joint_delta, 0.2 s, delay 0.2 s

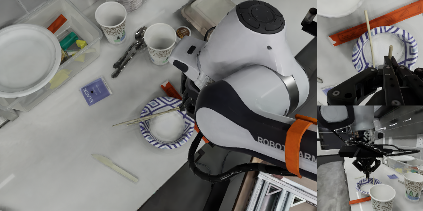R joints 13 -26 -53 -148 -10 135 -71, 360 -247 115, 17 15 -97, -63 77 0, 4. Camera 319 -20 768, 15 -29 -95, -90 -44 0

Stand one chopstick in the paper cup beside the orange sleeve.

R451520583598395347550496
